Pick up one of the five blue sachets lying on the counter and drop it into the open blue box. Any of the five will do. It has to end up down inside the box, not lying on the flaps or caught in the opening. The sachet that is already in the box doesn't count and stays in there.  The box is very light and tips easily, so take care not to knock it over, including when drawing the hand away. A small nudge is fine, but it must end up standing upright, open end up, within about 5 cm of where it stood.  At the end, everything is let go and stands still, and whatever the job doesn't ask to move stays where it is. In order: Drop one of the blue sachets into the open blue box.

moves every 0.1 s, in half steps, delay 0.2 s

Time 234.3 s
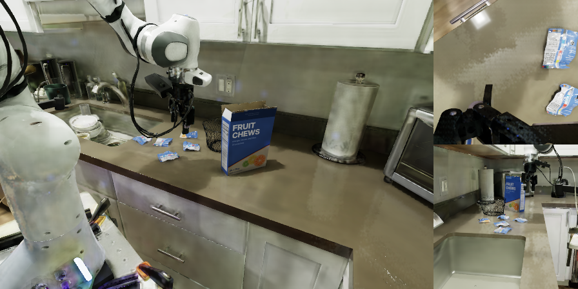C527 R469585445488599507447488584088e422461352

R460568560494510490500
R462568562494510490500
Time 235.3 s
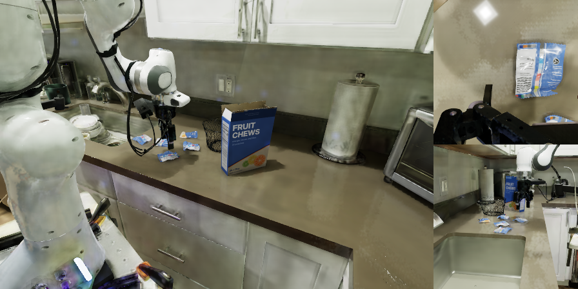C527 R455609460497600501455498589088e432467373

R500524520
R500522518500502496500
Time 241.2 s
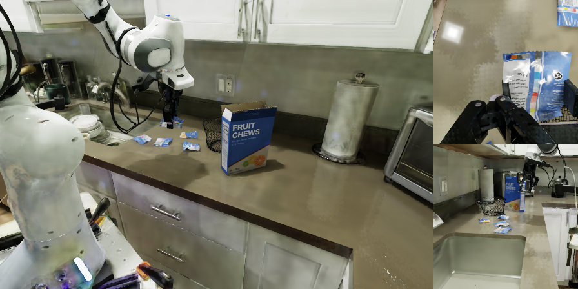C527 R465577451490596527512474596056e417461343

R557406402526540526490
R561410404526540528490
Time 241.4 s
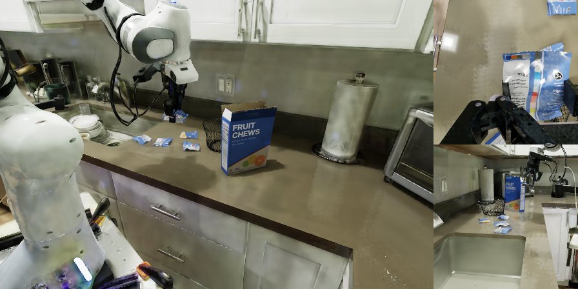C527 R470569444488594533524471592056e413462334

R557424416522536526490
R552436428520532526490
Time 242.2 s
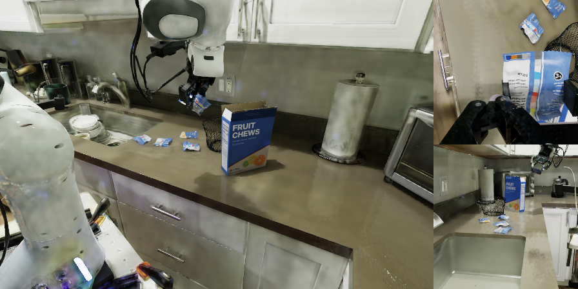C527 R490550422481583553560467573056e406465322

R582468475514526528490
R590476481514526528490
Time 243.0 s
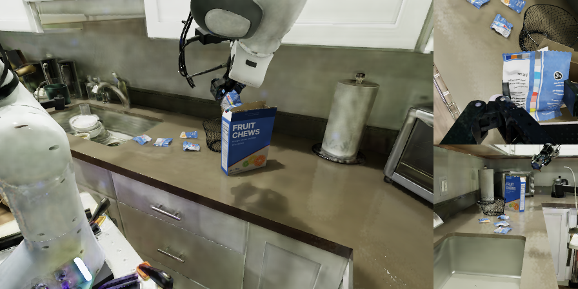C527 R514544413476570567583479552056e421462332

R598510523512520528490
R590512525510518524490
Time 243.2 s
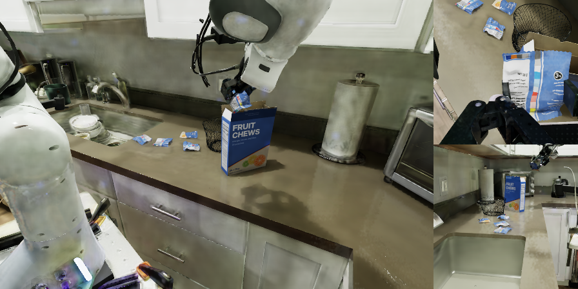C527 R520544413474567570587485547056e427462337

R578510523510516520490
R560504518508512516490
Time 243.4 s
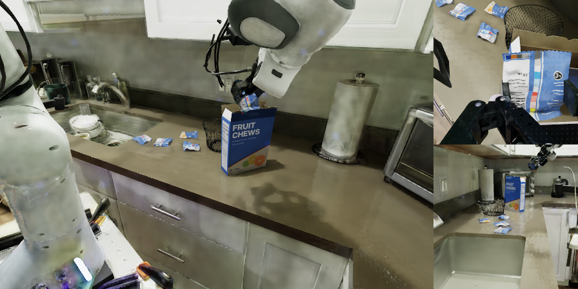C527 R526546414473564572590490543056e433462342

R550498516510510514490
R544496514510510512490
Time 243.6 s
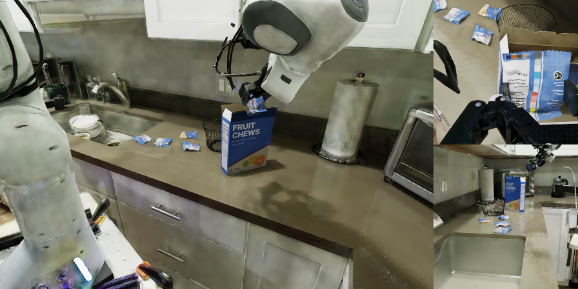C527 R531548416472563573591493540056e438463346

R540494514510510510490
R536496512508508508490
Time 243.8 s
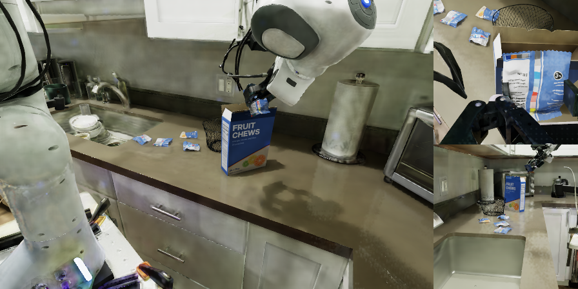C527 R533548416472561574592496539056e441464349

R534494512508508508490
R532494512510508508490
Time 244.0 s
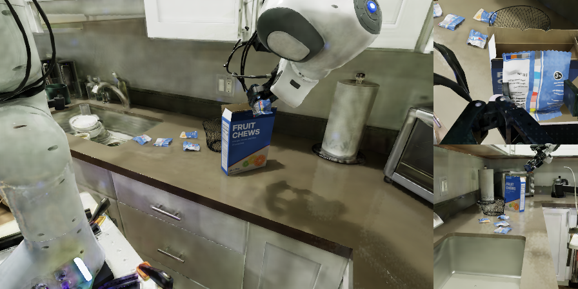C527 R535549417471561574592497538056e443464350

R532494512510508508490
R528494510510508506490
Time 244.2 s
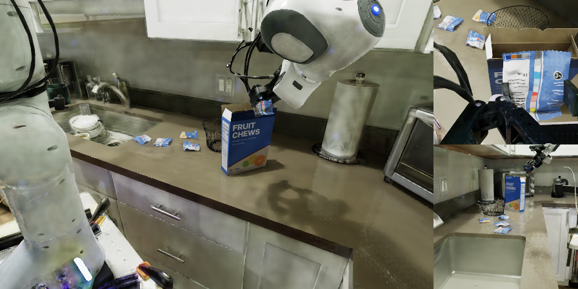C527 R536549418471560574593499537056e445465352

R524492506508508504490
R520490506508506504490
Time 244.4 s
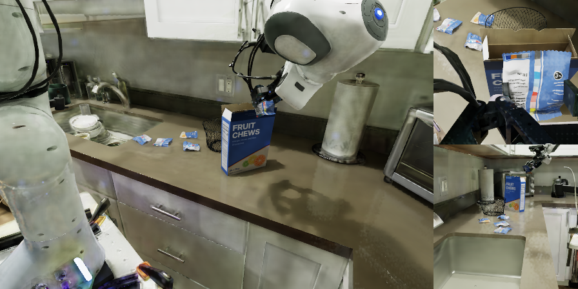C527 R537550418471559575593500537056e446465353

R516488504508506502490
R514486504508506502490
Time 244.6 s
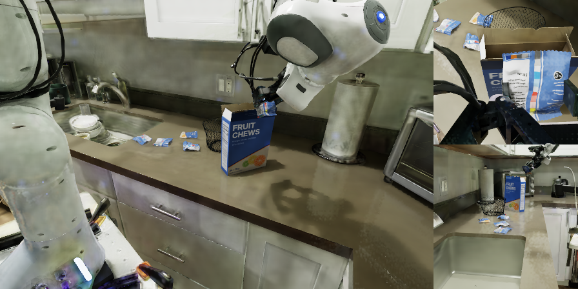C527 R538550418470559575593501536056e447466354

R512486504508506502490
R512486504508506502490
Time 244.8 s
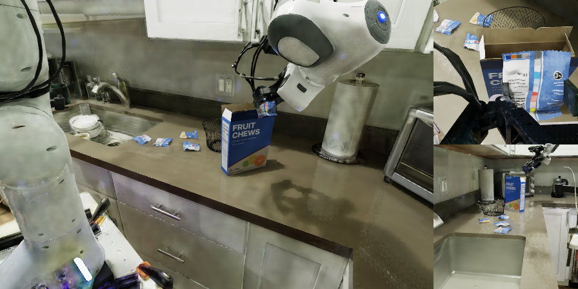C527 R538550418470559575593501536056e447466354

R510490502508504500490
R506494502
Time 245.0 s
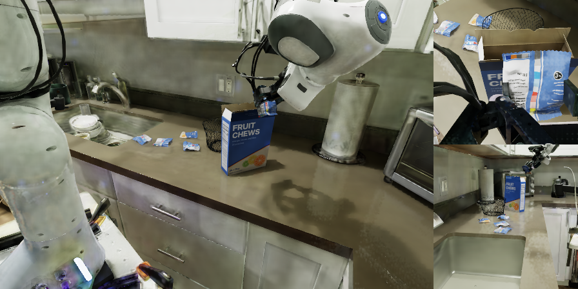C527 R539549419471558576594501535056e447466354

hold
hold
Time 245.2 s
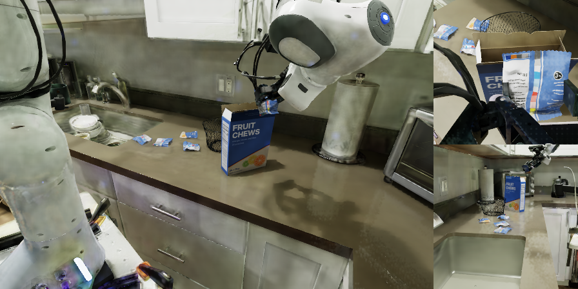C527 R540548418472556578594501533056e447466354

hold
hold
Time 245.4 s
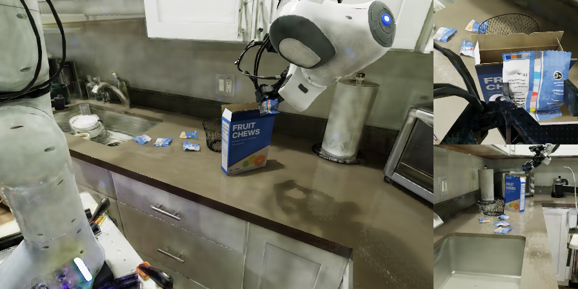C527 R540548419472556578594501533056e447466354

hold
hold
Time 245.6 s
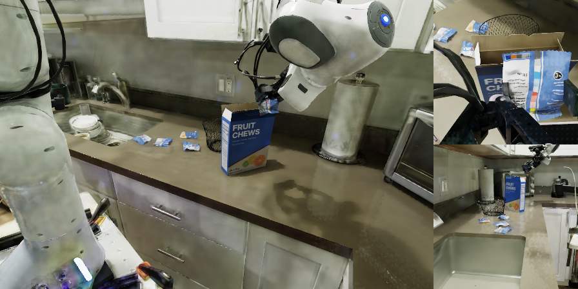C527 R539548419472556578594501534056e447466354

hold
hold
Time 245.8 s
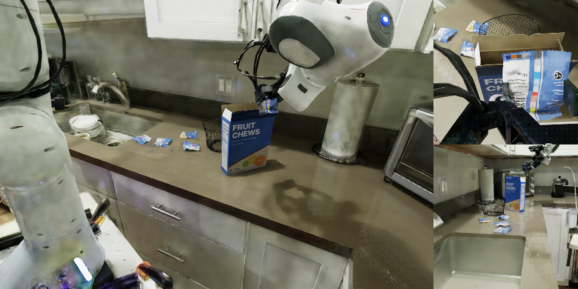C527 R540548419472556578594500534056e448466354

hold
hold
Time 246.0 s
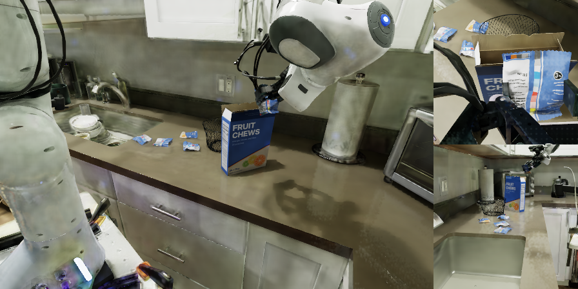C527 R540548419472556578594500534056e448466354

R494492520508500504490
R486482540516500508490
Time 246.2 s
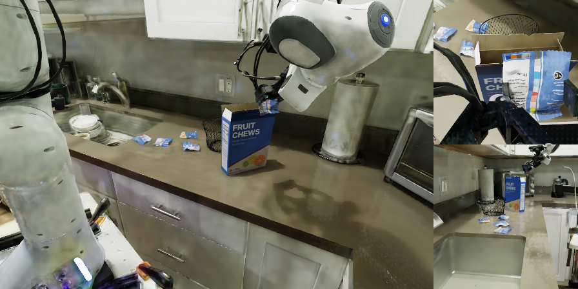C527 R540548419472556578594500534056e448466354

R478474564526500510490
R471472576532500512490
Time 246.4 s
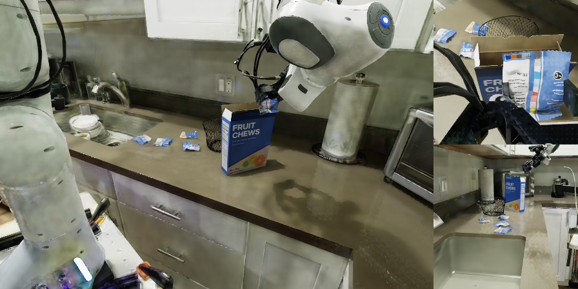C527 R539547421472553580594500534056e448466354

R476482556524500510490
R470488560526500510490
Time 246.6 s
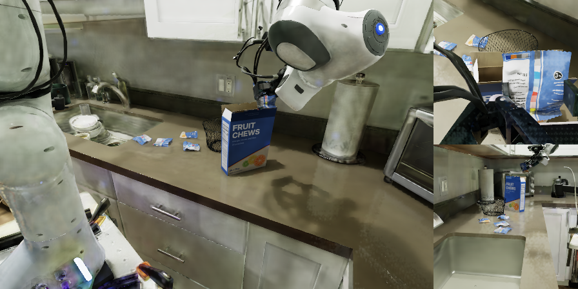C527 R538544427470546584594499534056e448466355

R466488566530500512490
R470490552524500510490
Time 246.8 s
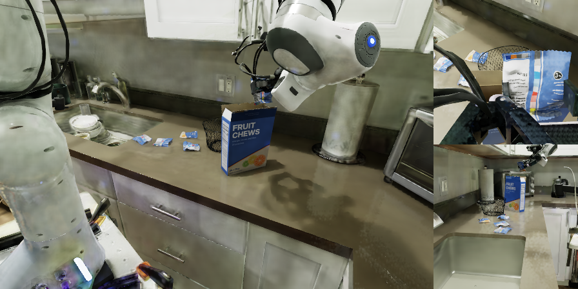C527 R537543432469540586594499534056e449467356

R470512554518498508490
R468530558512500506490
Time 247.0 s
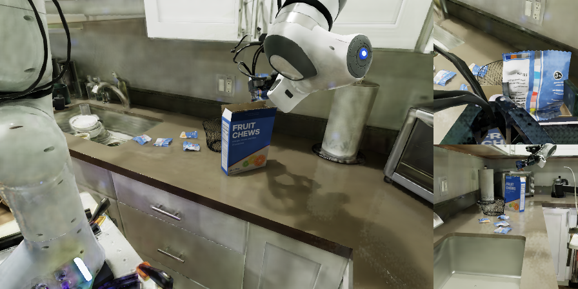C527 R535542437468532589594499534056e450467357

R470548552508500504490
R474562540
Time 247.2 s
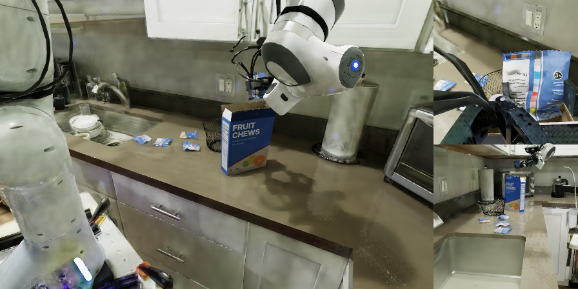C527 R534543441468528590594499534056e451468359

R484564522
R492560510
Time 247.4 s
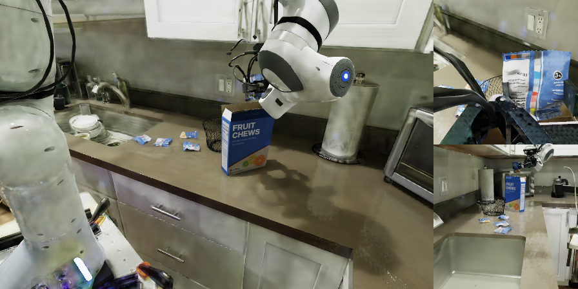C527 R531546445466526591594499535056e453469361

R496548504
R496536502
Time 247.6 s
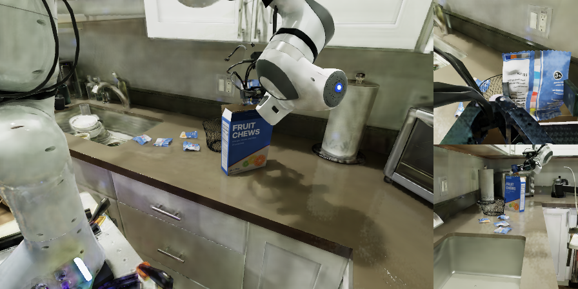C527 R531551445466525591594500535056e454470362

R494524502498502500532
R494514502498502500532
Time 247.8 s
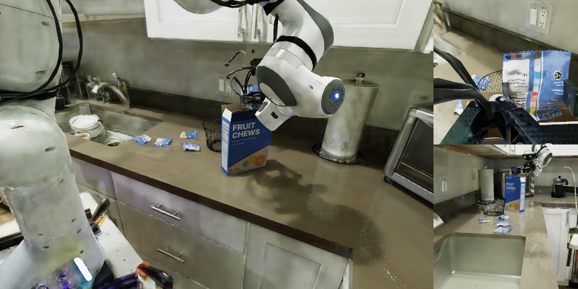C527 R531554446466525591594500535056e456471364

R494510502498502500532
R494506502498502500524
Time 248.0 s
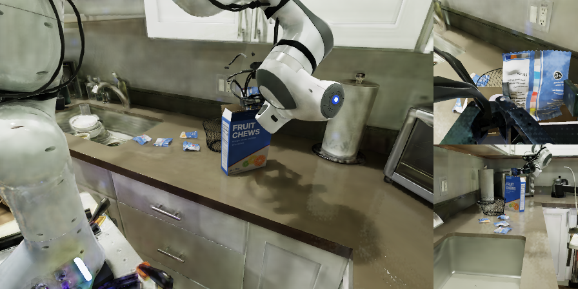C527 R531555446466526591594500535064e456471364

R498490490498502500516
R502474478498502500507
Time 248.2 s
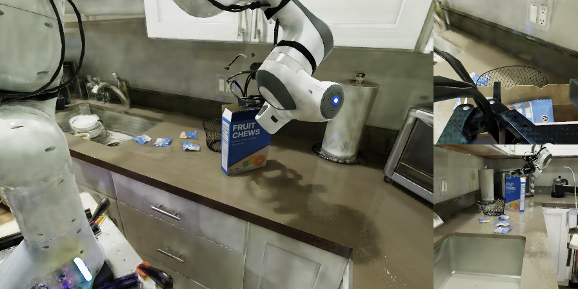C527 R531555446466526591594500535085e456471364

R512448450
R519426426
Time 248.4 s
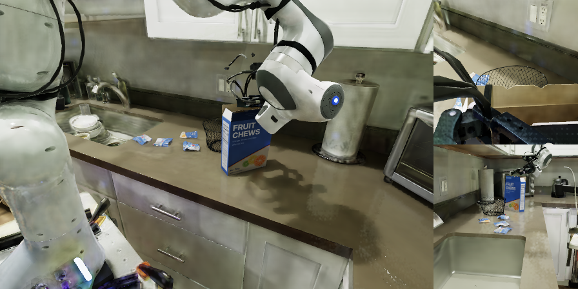C527 R532555445467525591594499535088e456471364

R517424416
R511434416494500504500
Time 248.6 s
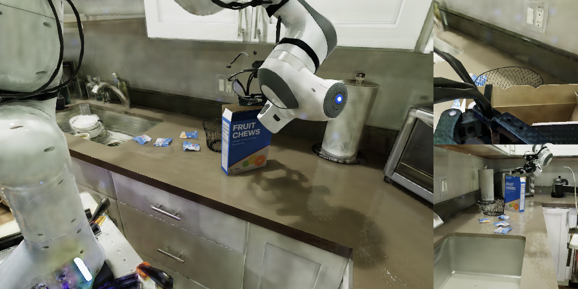C527 R534551442468525591594497534088e455471362

R498458444494498506500
R488480470492498506500
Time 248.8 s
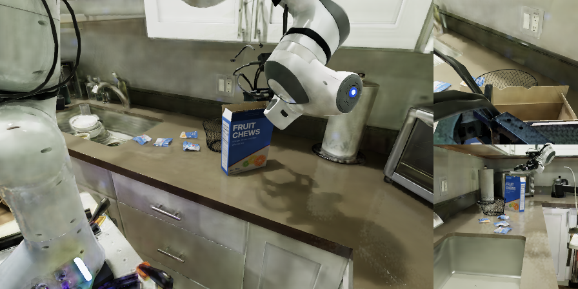C527 R537545435469524592594496533088e455470359

R484496488492496508500
R482502496490496508500
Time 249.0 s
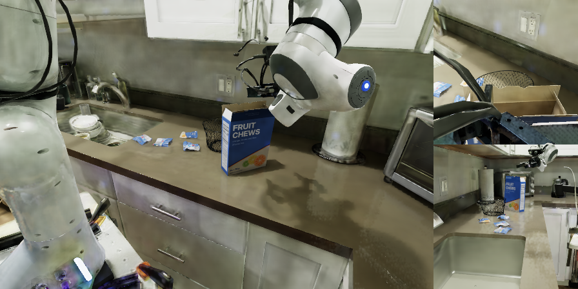C527 R538542432470523592595496532088e454469358

R482502496490496506500
R482502496492496506500
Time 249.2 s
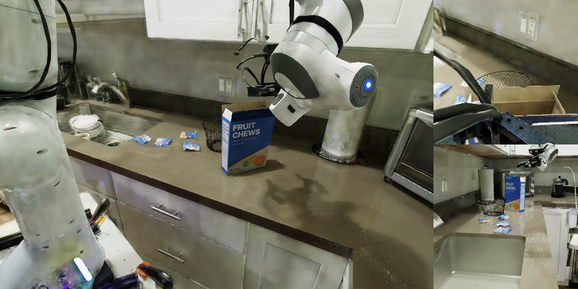C527 R538542432469523592595496532088e454469358

R486498498494496504500
R490496498
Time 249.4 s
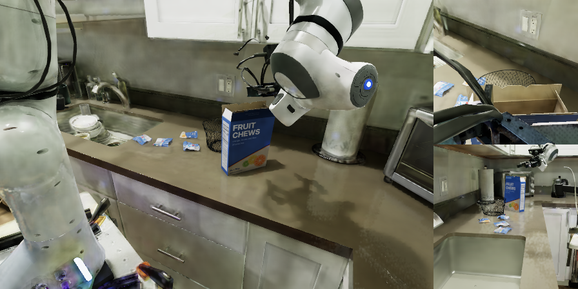C527 R537543431468525591594498533088e454469358

R494496498
R498496496
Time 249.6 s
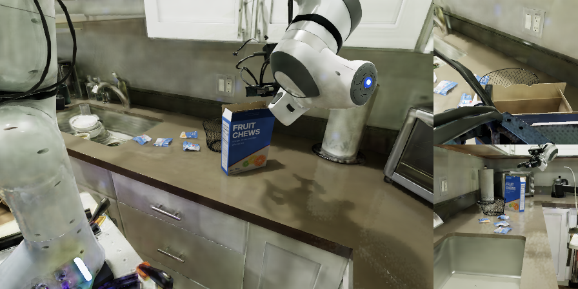C527 R536543432467526591594500534088e453469357

hold
hold
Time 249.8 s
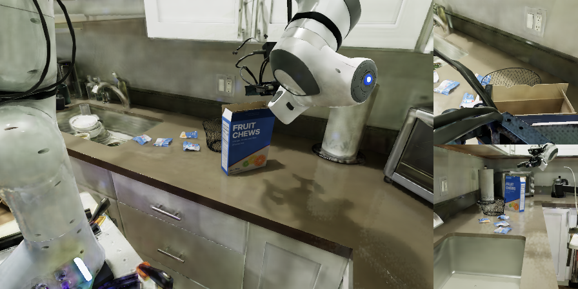C527 R536542431467526591594500535088e453469357

hold
hold
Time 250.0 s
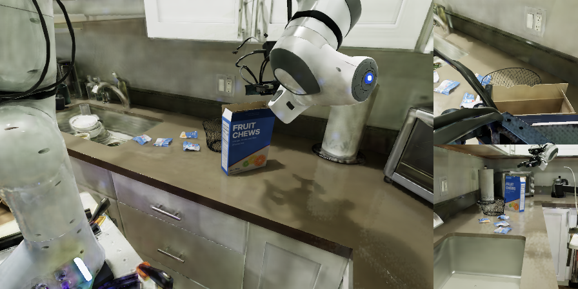C527 R536542431467526591594500534088e453469357

hold
hold
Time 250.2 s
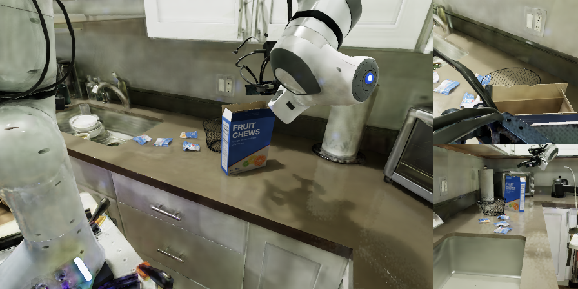C527 R536542431467526591594500534088e453469357

hold
hold
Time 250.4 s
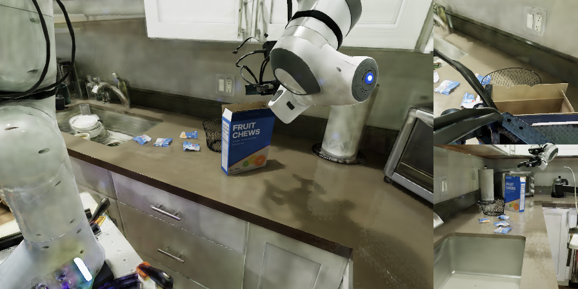C527 R536542431467526591594500535088e453469357

hold
hold
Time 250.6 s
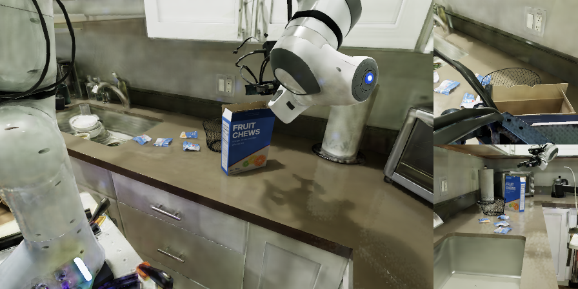C527 R536542431467526591594500535088e453469357

hold
hold
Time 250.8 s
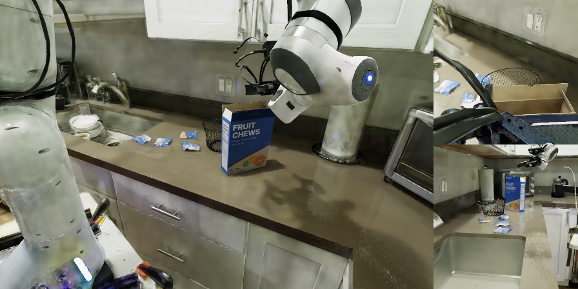C527 R536542431467526591594500535088e453469357

hold
hold
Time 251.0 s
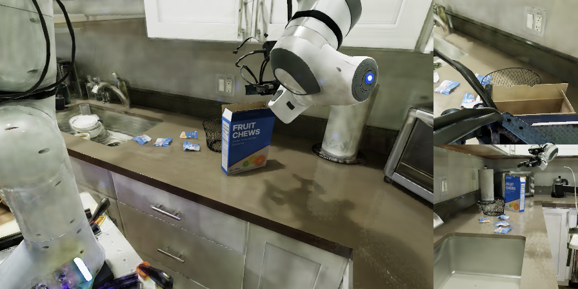C527 R536542431467526591594500535088e453469357

hold
hold
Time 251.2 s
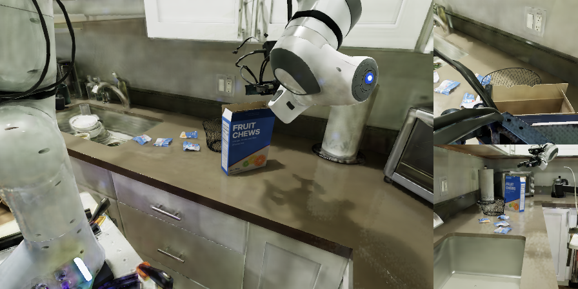C527 R536542431467526591594500535088e453469357

done
